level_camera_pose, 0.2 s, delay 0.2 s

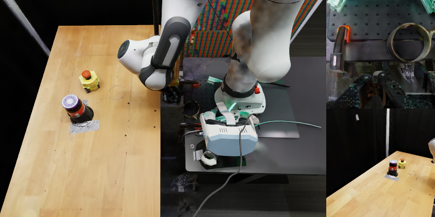R 60 800 469, 56 83 -3, -6 0 -100, 44. Camera 865, 0 89 45, 100 0 0
R515700367556583497494500400044

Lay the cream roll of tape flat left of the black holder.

R521701366554584496493500400045
